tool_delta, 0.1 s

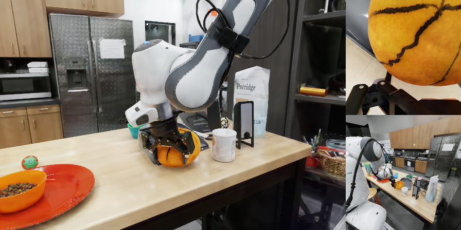R -10 290 602, 14 95 28, 93 -3 -37, 88. Camera 318, 0 24 97, 100 1 0

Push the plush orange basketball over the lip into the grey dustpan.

R534494506509500480500
